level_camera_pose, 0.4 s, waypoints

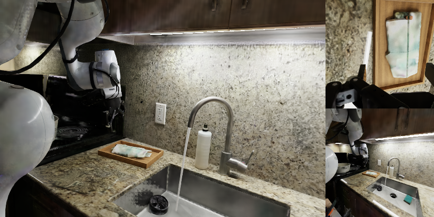R -196 267 922, 11 96 26, 37 -28 89, 87. Camera 440, 1 18 98, 100 -8 0
R451567481511596526537472589087

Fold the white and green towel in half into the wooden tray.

R453569482511596525538473588088
